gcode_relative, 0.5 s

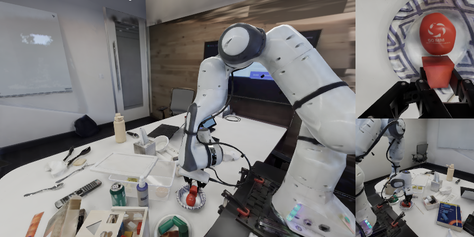R 386 48 54, 0 1 -100, 95 31 0, 36. Camera 78 553 654, 62 -71 -34, -75 -67 3

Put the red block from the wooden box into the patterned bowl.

G91 G1 X-0.2 Y-0.3 Z-0.4 A-0.1 B0.1 C0.0 S0.1
